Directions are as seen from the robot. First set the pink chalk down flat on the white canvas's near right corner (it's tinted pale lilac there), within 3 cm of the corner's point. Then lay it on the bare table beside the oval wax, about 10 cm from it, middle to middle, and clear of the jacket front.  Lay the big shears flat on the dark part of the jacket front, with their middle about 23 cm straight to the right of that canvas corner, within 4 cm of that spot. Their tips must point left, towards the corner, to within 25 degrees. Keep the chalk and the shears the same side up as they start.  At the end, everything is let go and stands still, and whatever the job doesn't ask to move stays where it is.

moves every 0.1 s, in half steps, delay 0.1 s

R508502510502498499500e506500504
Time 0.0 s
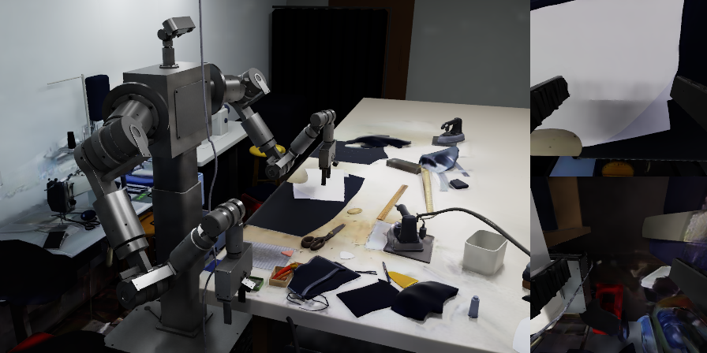C520 R479708546498600501468500405096e428689558 L570706798499600500469500405096e522690818

R530508542504492501500e519500518
R560512585508486499500e541496536
R582512621510480498500e556492554
R592510656511474500500e569486567
R596502682511470500500e578478576
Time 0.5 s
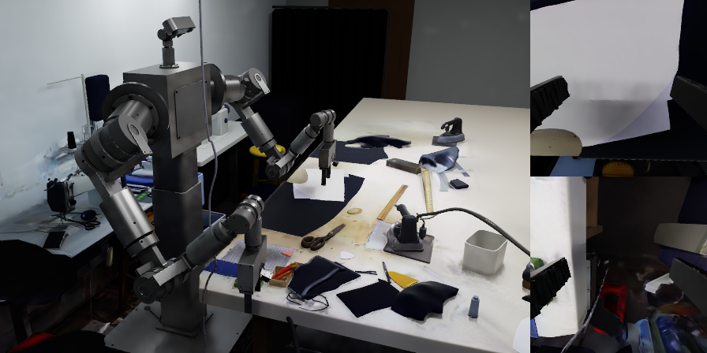C520 R497711573498600508483508402096e438687569 L570706798499600500469500405096e522690818

R591492694508470499500e583468583
R579486701502470499500e582460585
R566480695497472499500e579452582
R553478681495474498500e571446579
R537478657492476495500e560446572
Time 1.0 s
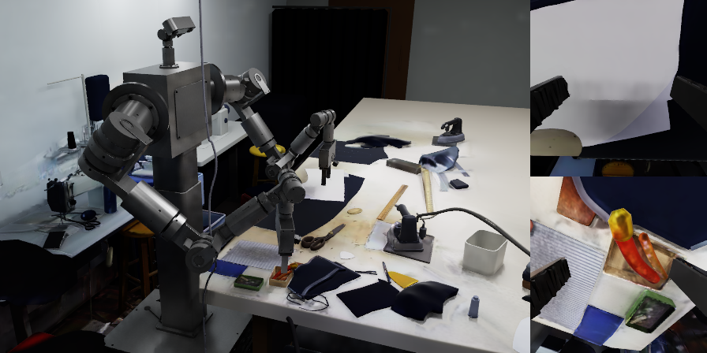C520 R517708625496600508510509401096e458676589 L570706798499600500469500405096e522690818

R526478631490482495500e551448565
R520484597490488495500e540452552
R512490570492490495500e526464537
R507492538495494498500e516478522
R502496512e508490510
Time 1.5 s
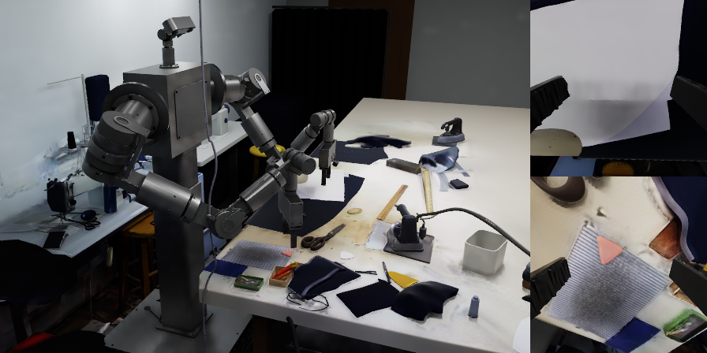C520 R522705649500600500522500402096e468666602 L570706798499600500469500405096e522690818

hold
hold
hold
hold
R499510503500498500490
R499518504500496500490
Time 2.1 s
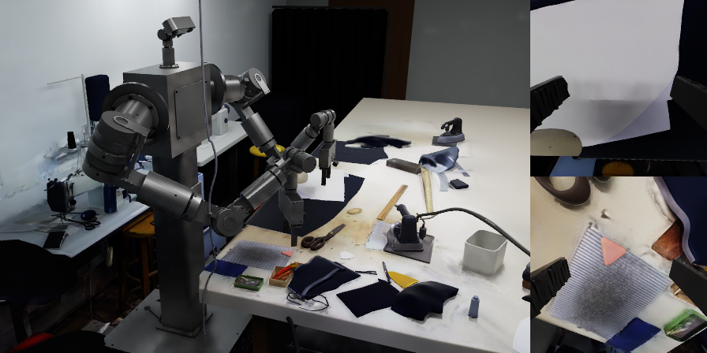C520 R522705649500600500522500403089e468666602 L570706798499600500469500405096e522690818

R499516503
R498514501500498500488
R499514503500496500489
R499514503
R498512501500498500500e490510512
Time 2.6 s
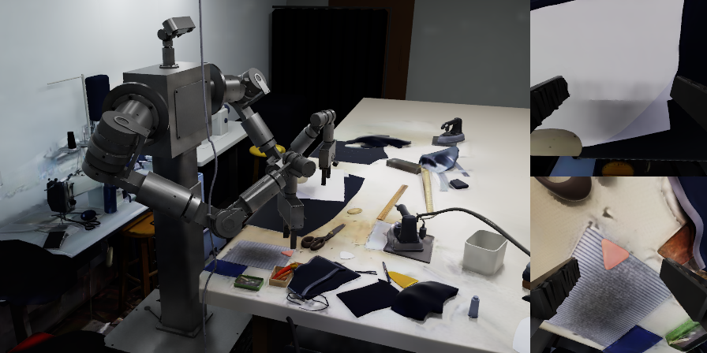C520 R522709650500600500525500403077e467667603 L570706798499600500469500405096e522690818

R498510501500496500488e488510513
R498510505500496500488
R499510503
R498508501
R498506501500498500500
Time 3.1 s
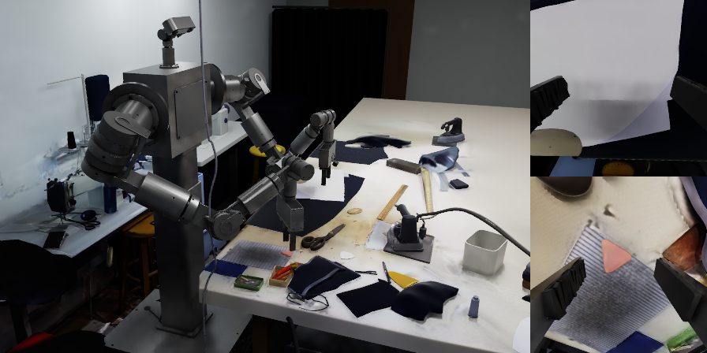C520 R521712651500600500527500404066e465669604 L570706798499600500469500405096e522690818

R498506501
R498506501
R501506502500498500489
R501506502500498500489
R498504501
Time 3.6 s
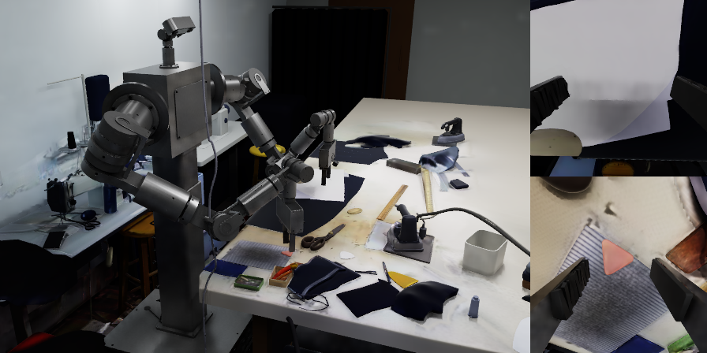C520 R521714651500600500528500404056e464670604 L570706798499600500469500405096e522690818

R498504501
R500504500500498500500e493504511
R500504500e493504511
R499504503
R500504500
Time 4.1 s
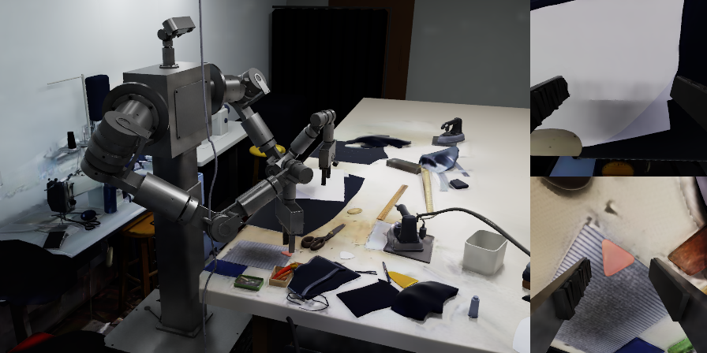C520 R521715651500600500529500404055e463671605 L570706798499600500469500405096e522690818

R498506501500498500500
R499506503
R501504502
R500502500
hold
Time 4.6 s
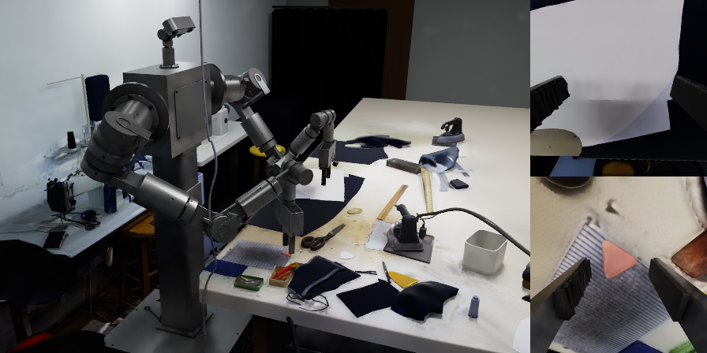C520 R521716651500600500530500405055e463671605 L570706798499600500469500405096e522690818

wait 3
R500510500
R500518500
R500518500
R500516500
R499512498
R499510498
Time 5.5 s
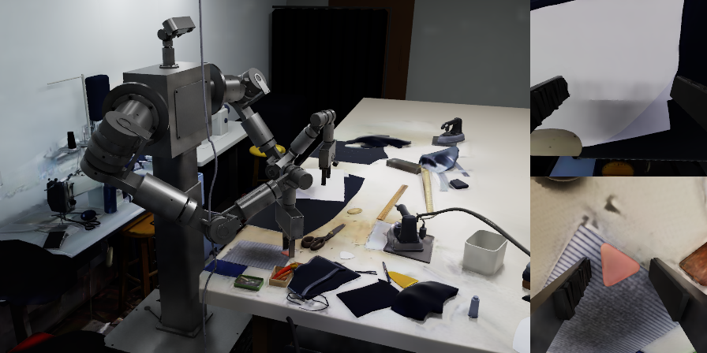C520 R521720651500600500530500405055e462672605 L570706798499600500469500405096e522690818

R500504500
hold
R500500500500498500472
R500500500500498500473
R500500500500500500492
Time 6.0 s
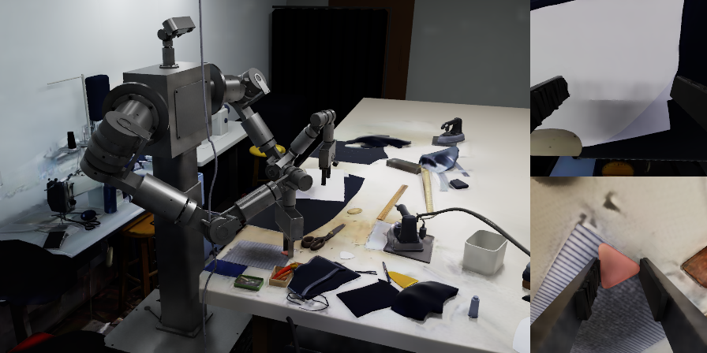C520 R521721651500600500531500405035e462672605 L570706798499600500469500405096e522690818

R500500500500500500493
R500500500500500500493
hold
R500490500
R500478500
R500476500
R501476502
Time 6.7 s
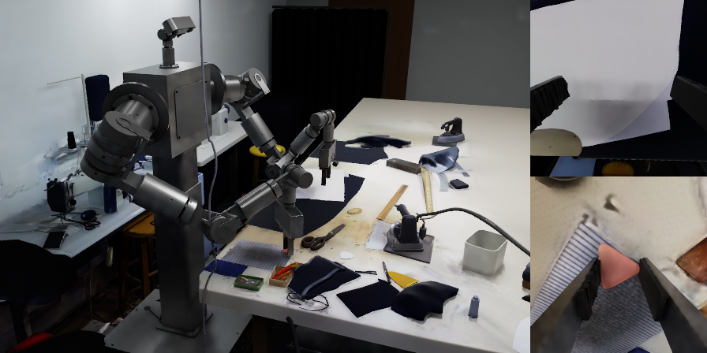C520 R521717651500600500531500405035e463671605 L570706798499600500469500405096e522690818

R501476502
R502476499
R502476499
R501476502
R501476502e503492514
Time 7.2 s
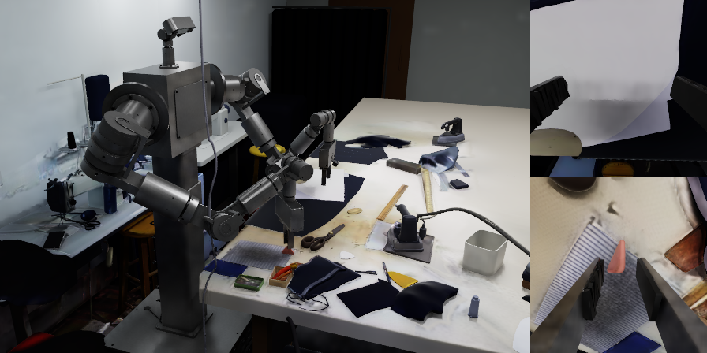C520 R521711651500600500531500405029e464669606 L570706798499600500469500405096e522690818

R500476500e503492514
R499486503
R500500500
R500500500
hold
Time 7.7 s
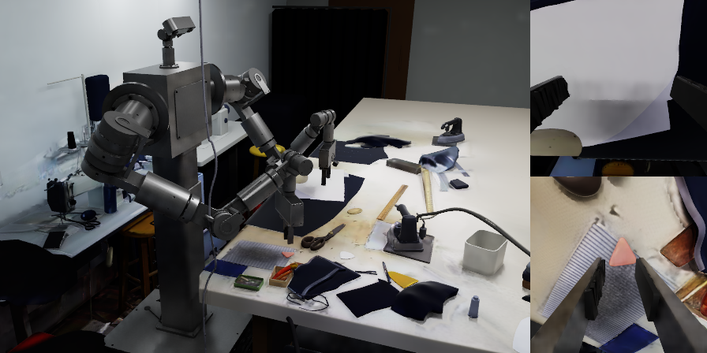C520 R521707651500600500530500405029e464669607 L570706798499600500469500405096e522690818

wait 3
R499510498500512500526
R499520496500526500526
R496524495500528500506
R496524495501528502500
R496522495501528502500
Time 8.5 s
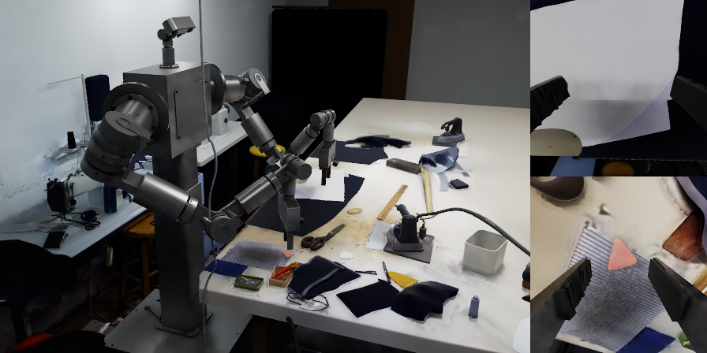C520 R521712650500600500510500400054e462671608 L570706798499600500469500405096e522690818

R496522495500526500500
R497524497500526500500
R497524497500524500500
R497522497500512500500
R499522498
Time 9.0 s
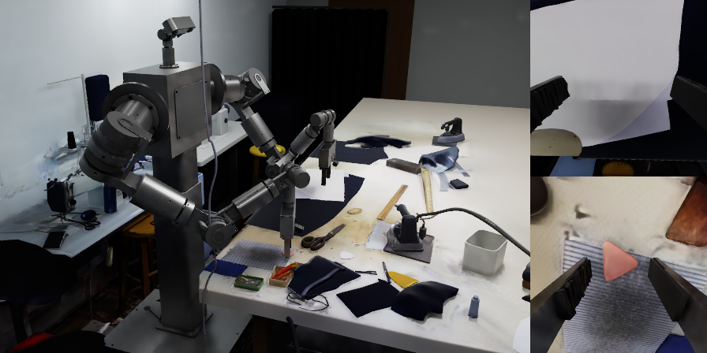C520 R520718649500600500489500401054e459674609 L570706798499600500469500405096e522690818

R500516500
R498510501
R500506500
hold
R499500498500500500473
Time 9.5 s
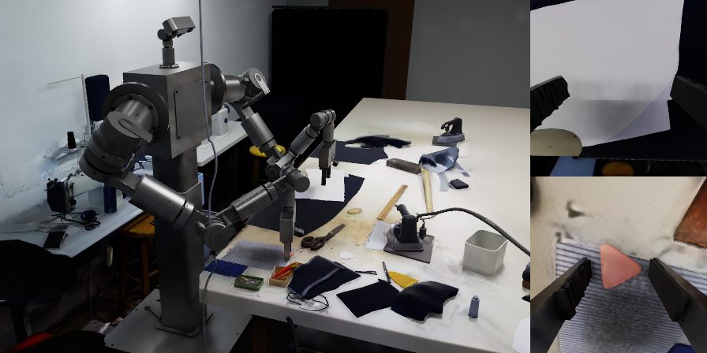C520 R520721649500600500489500401054e458675609 L570706798499600500469500405096e522690818

R499500498500500500473
R500502500500500500492
R500502500500500500493
R498500501500500500493
R498500501500500500493
R500490500
R500478500
R502474499
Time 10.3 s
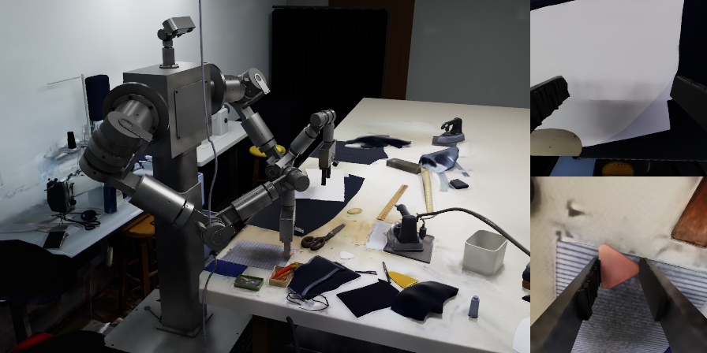C520 R520719649500600500489500401035e458674609 L570706798499600500469500405096e522690818

R502476499
R500476500
R500476500
R501476502
R501474502
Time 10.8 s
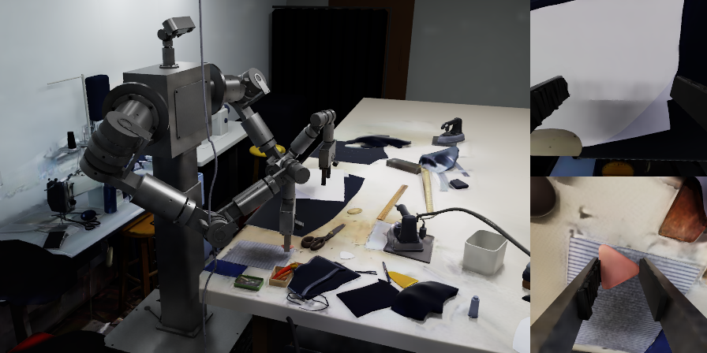C520 R520712649500600500489500401035e460672609 L570706798499600500469500405096e522690818

R502474499
R502476499
R500486500
hold
hold
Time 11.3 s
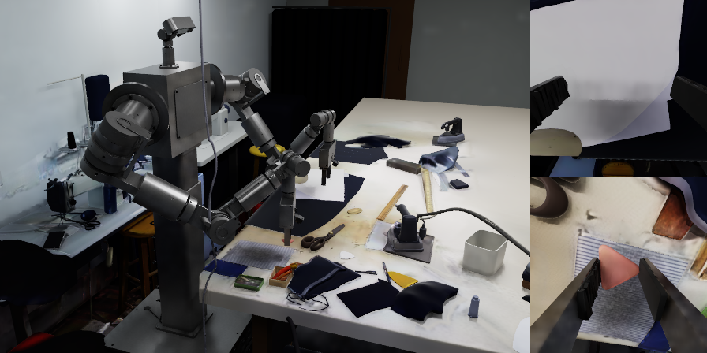C520 R520708649500600500489500401035e462670611 L570706798499600500469500405096e522690818

hold
R479502554501492502490e495496527
R422504666501476502490e480488586
R374498733500466500490e465482621
R388496679499472498490e467482597
R450496573499488498490e483492542
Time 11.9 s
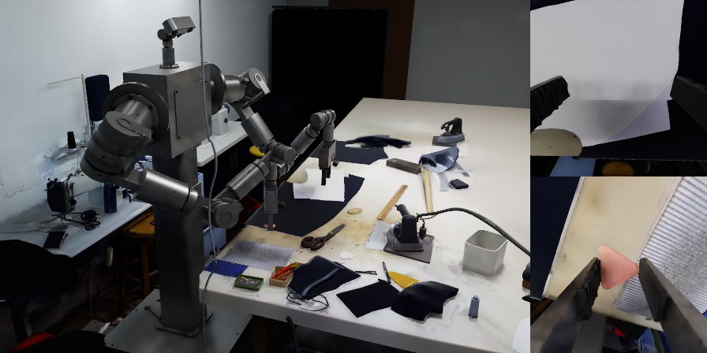C520 R499708687500600500508500400035e458668626 L570706798499600500469500405096e522690818

R491498512
hold
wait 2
R500512500
R500524500
R497528499
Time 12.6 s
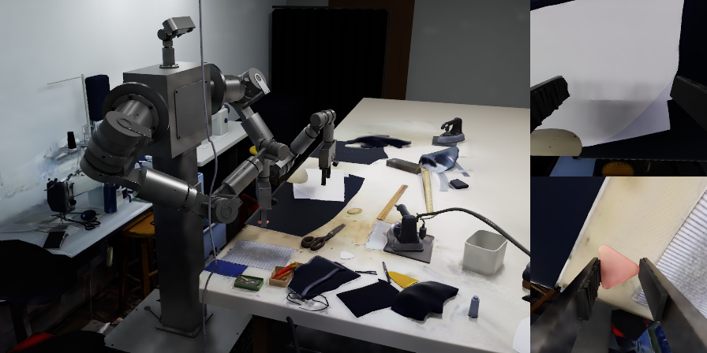C520 R498710689500600500509500400035e456668630 L570706798499600500469500405096e522690818

R497528499
R500528500
R500528500e505504485
R499526498e507504483
R502526495
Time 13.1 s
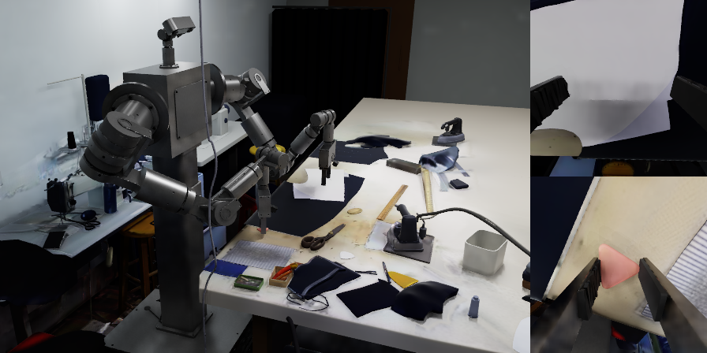C520 R498717689500600500509500400035e455670628 L570706798499600500469500405096e522690818

R499520498
R497514499
R500506500500500500519
R500502500500500500519
R500500500500500500506
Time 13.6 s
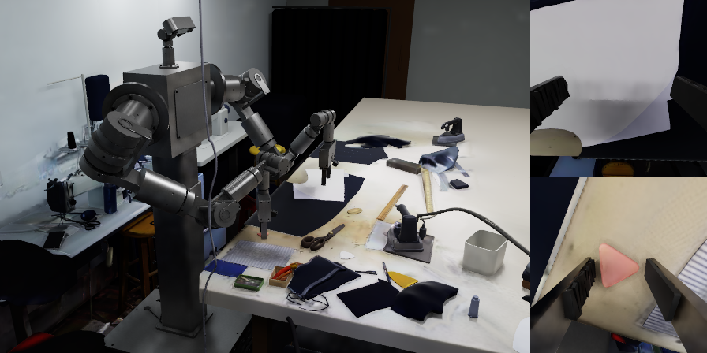C520 R498720688500600500509500400053e454671627 L570706798499600500469500405096e522690818

hold
hold
hold
R500488500500500500511
R500476500500500500511
R500474500500500500513e519486493
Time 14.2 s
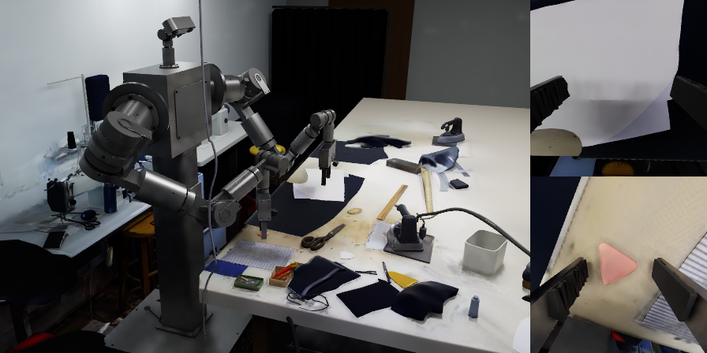C520 R498718688500600500509500400064e455670627 L570706798499600500469500405096e522690818

R500474500500500500510e521486493
R504474499500500500513
R501474502500500500511
R501472502500500500513
R500472500500500500510
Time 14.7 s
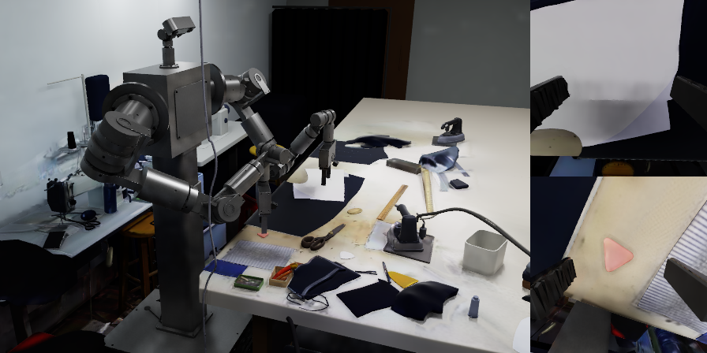C520 R498711688500600500509500400089e458667627 L570706798499600500469500405096e522690818

R500484500
hold
hold
hold
R503500486e502506487
R511498443503498503500e503520456
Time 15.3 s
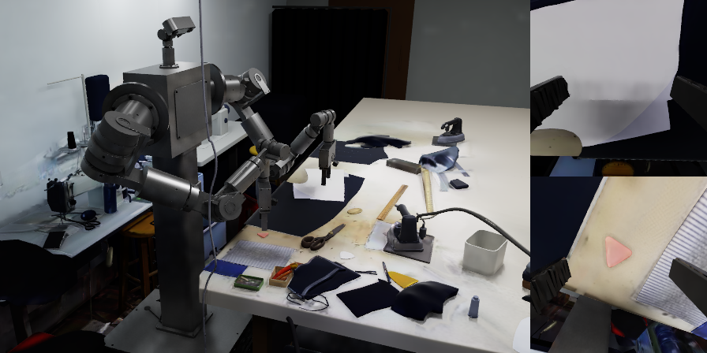C520 R498708687500600500509500400096e459668623 L570706798499600500469500405096e522690818

R519494387506496506500e504536418
R520492338506496504500e500544383
R514488304505496502500e492546360
R501488285502496499500e482542351
R485482288499496496500e471534355
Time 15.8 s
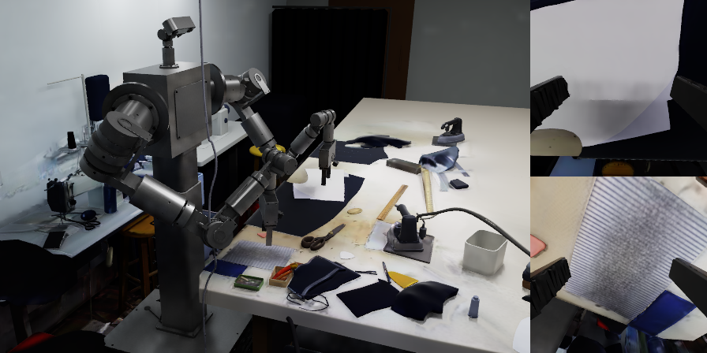C520 R501705642497600504515505401096e458676597 L570706798499600500469500405096e522690818

R473482308494496496500e466524372
R473484348494496494500e470514398
R480490409494498496500e478506440
R493496464e492502477
R501500496
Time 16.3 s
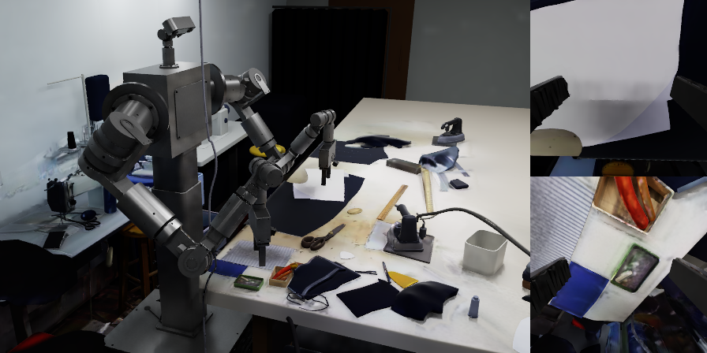C520 R495701609500600500517500402096e452681573 L570706798499600500469500405096e522690817

hold
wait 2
L496504482501502502500e498500490
L483516434499510504500e492502465
L464526371498518507500e482502432
L439532320499526509500e474498405
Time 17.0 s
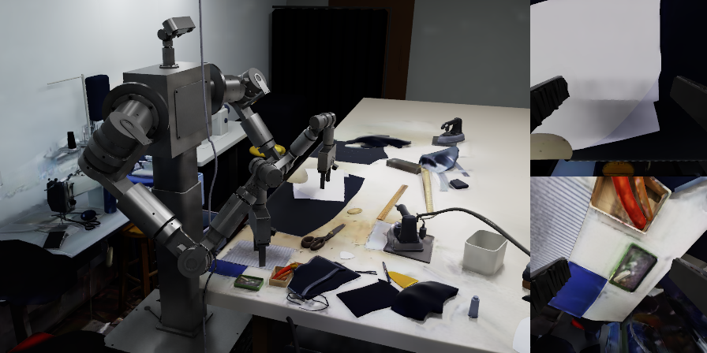C520 R496701609500600500518500402096e452681573 L566709783496600500463498407096e519689808

L409528284499532509500e462492384
L379518265500536506500e453484370
L354502266499538503500e443474365
L334486277497536499500e435464368
L331474302498534494500e432456378
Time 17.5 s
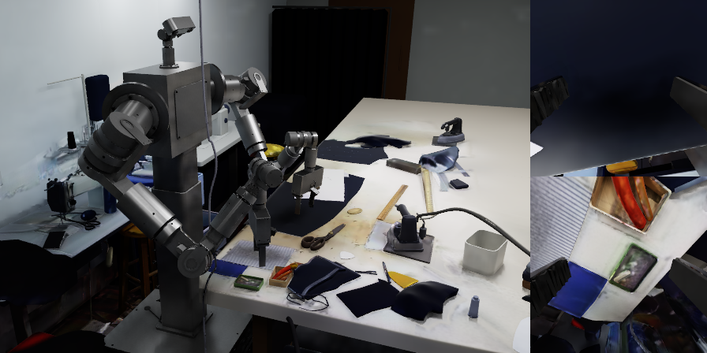C520 R496701610500600500518500402096e452681573 L531713721492600501435496424096e507684778

L341468336499530492500e434452394
L358466371497524491500e440454415
L392470412495518491500e453464440
L436480453498510494500e471478466
L477492483e489490487
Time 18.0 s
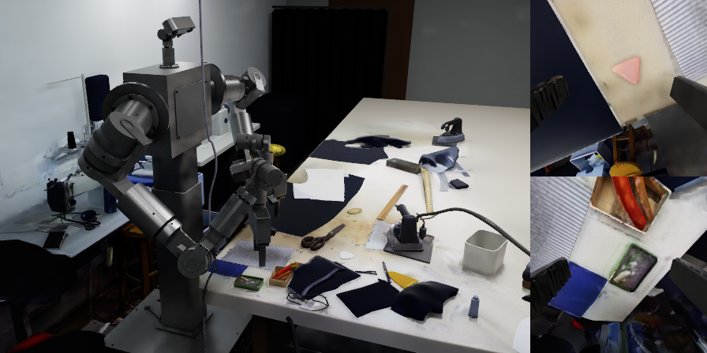C520 R496701610500600500518500402096e452681573 L499705690500600500421500439096e494675757

L497498497
hold
hold
hold
L502510499500500500460
L502520499500500500460
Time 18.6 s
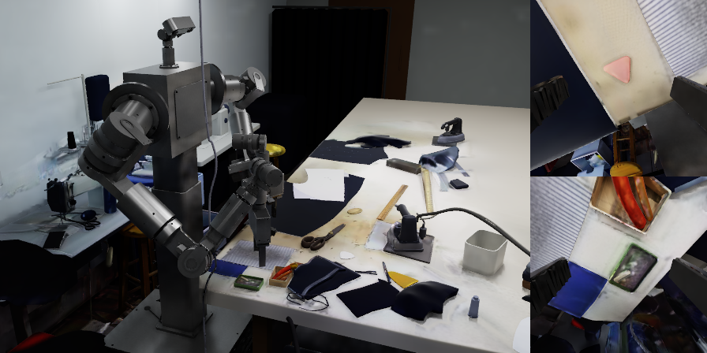C520 R496701610500600500518500402096e452681573 L498706690500600500421500439071e494674756

L503524501500500500486
L503524501e533504516
L503524501e542502517
L507524502
L504524501500498500500
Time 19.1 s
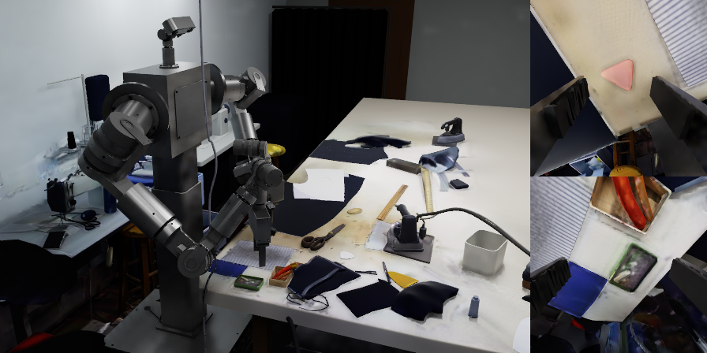C520 R496701610500600500518500402096e452681573 L499712689500600500421500439057e499675759

L503524501
L503524501e526502512
L503524501e530500513
L505522502
L501522502
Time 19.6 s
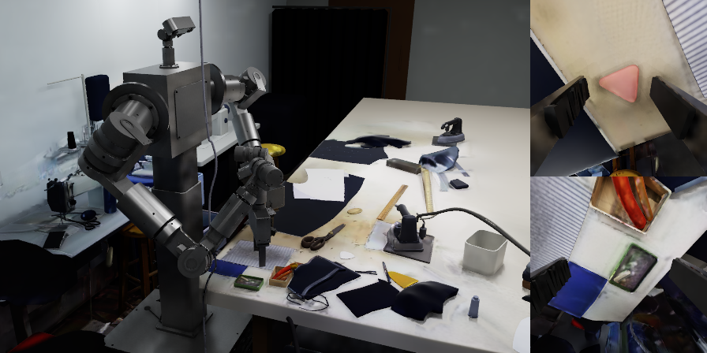C520 R496701610500600500518500402096e452681573 L499718689500600500421500438057e502676762

L501516502
L501510502e519496506
L500506500e520494503
hold
L500500500500498500474
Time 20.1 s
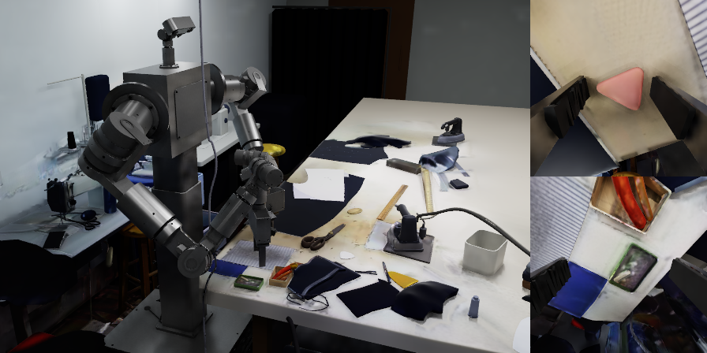C520 R496701610500600500518500402096e452681573 L499721690500600500421500438057e504676763

L500500500500498500474
L500500500500500500492
L500500500500500500493
L500500500500500500493
L500500500500500500493
L500490500
L500480500
L499478498
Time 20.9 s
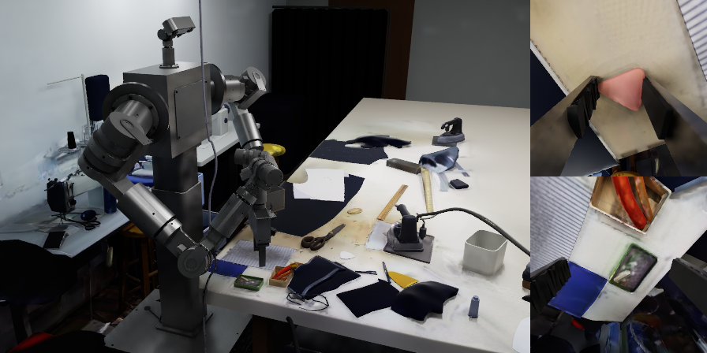C520 R496701610500600500518500402096e452681573 L500719690500600500422500438038e505676763

L499478498
L500476500e525484493
L502476499e530482494
L506478498
L500478500
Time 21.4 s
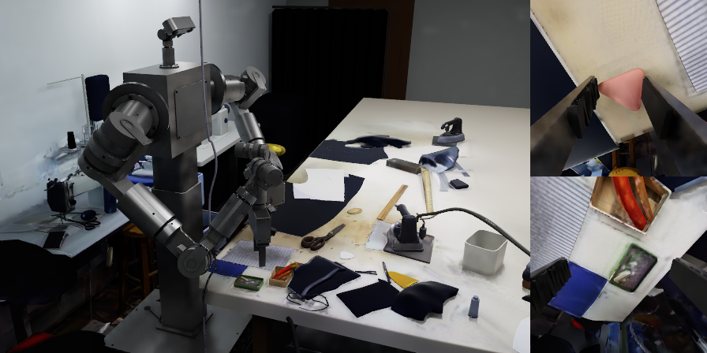C520 R496701610500600500518500402096e452681573 L500713690500600500422500438038e508673761

L500486500
hold
hold
hold
L504498501e499502503
L519490506496500499490e497510510
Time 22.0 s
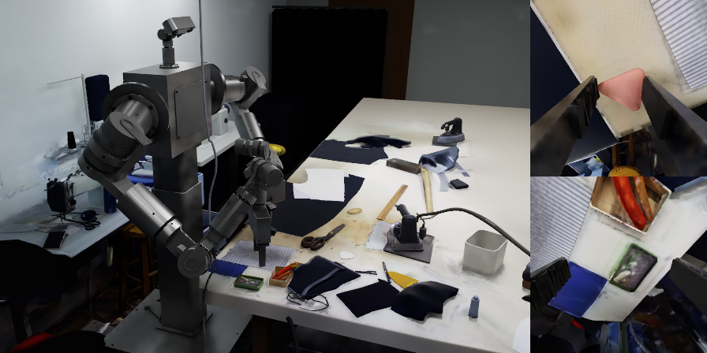C520 R496701610500600500518500402096e452681573 L500711690500600500422500438038e508673761

L540478515491500499490e495520521
L561472529487498500490e489528529
L581472547487492500490e486536537
L597476574489486498490e481538543
L604484601490482497490e477542549
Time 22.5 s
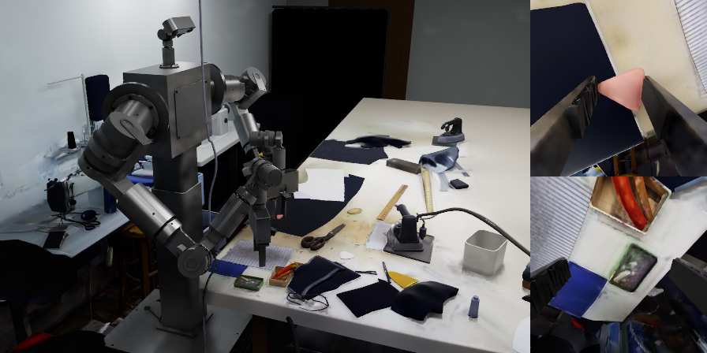C520 R496701610500600500518500402096e452681573 L520704701502599489425495434038e505680769

L603496633495476498490e474542552
L594506662500472500490e470542553
L576518681503468503490e468538554
L552524692506466504490e466534553
L526526690508466505490e468530548
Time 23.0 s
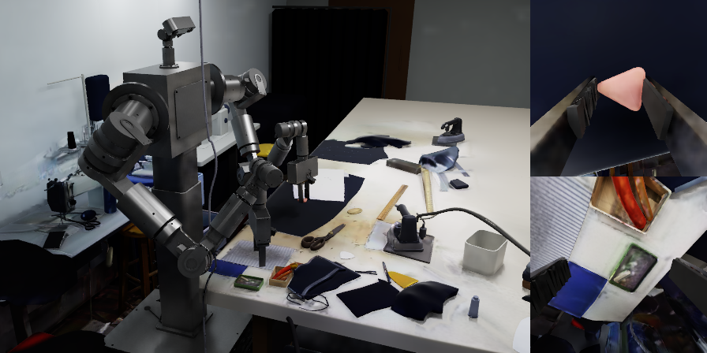C520 R496701610500600500518500402096e452681573 L543706747505599491446496416038e497690782

L502526671511468507490e471524542
L486522643510474509490e476518534
L481514607507480508490e484512525
L488508562503488503490e490508514
L497504520e496502506
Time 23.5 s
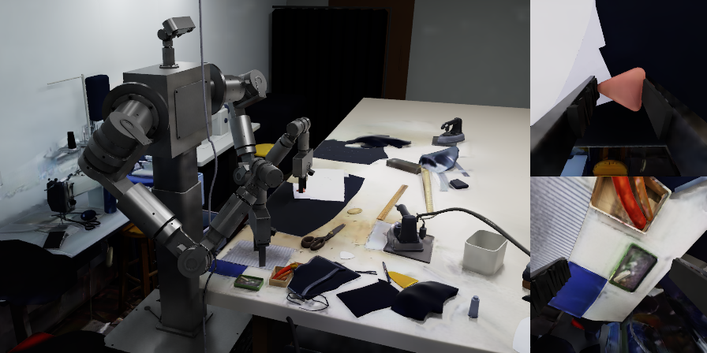C520 R496701610500600500518500402096e452681573 L541711781500600500466500406038e491695791

hold
hold
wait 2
L494506506
L487514511
L492510507
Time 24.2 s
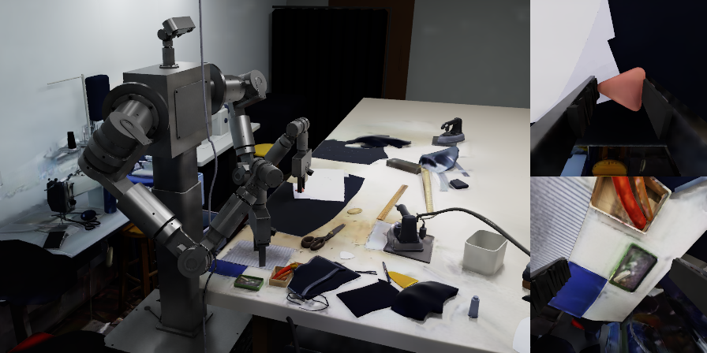C520 R496701610500600500518500402096e452681573 L540712783500600499466500406038e489696792

L492508507
L489512510e476500494
L489510506
L491508503e482498492
L492510507e481498490
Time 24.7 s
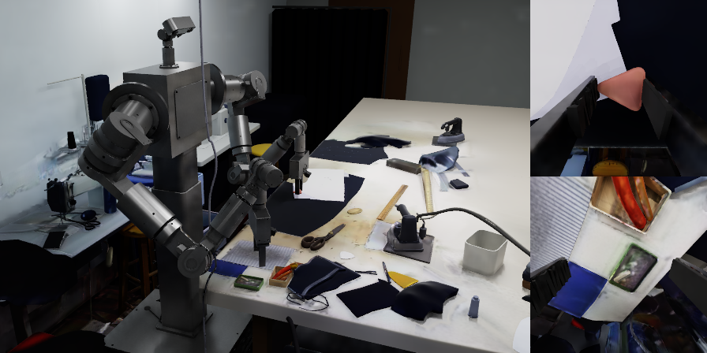C520 R496701610500600500518500402096e452681573 L538715785501600500466500406038e483696790

L491510505e482498492
L492506503e491500499
L496508501e495504510
L500510500e497506520
L499510503
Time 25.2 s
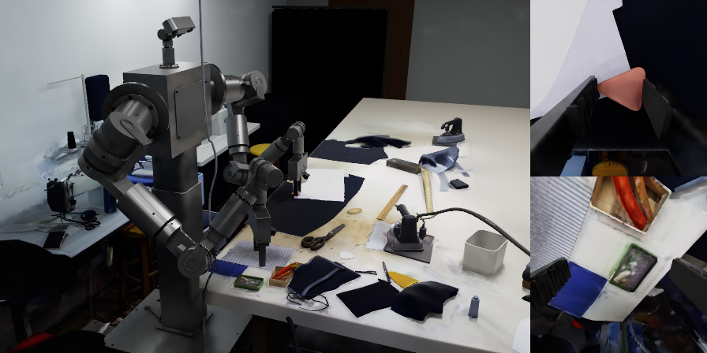C520 R496701610500600500518500402096e452681573 L537717786500600499466500406038e479696788

L498510501
L498508501
L500506500
L500506500
L500506500
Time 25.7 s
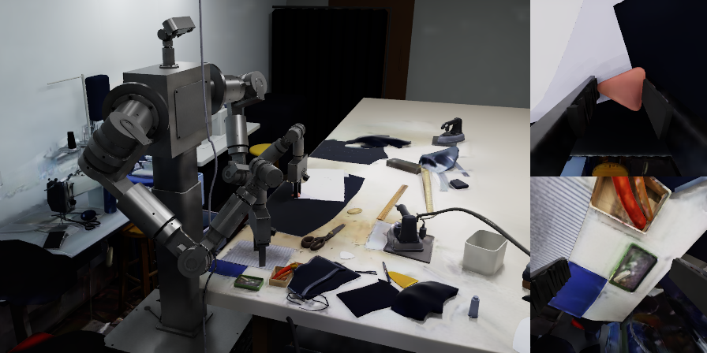C520 R496701610500600500518500402096e452681573 L536719786500600500466500406038e477696789

L500504500501500502516
L498502501501500502516
L500500500500500500505
hold
hold
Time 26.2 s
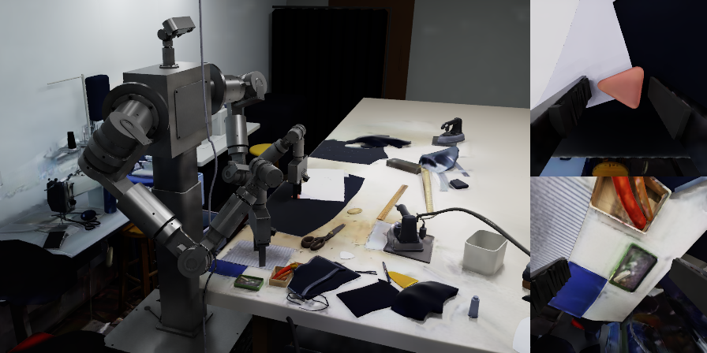C520 R496701610500600500518500402096e452681573 L536720786500600500466500406053e477696789

hold
L500494500
L500488500
L502486499
L502486499
L500492500
hold
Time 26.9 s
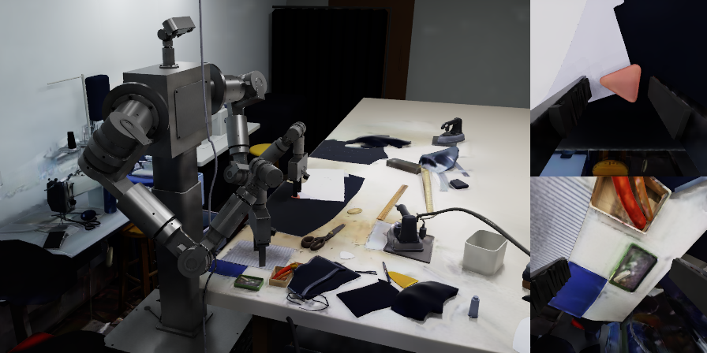C520 R496701610500600500518500402096e452681573 L536717786500600500466500406053e479696789

hold
hold
L500510500
L500520500
L498516501
L498510501
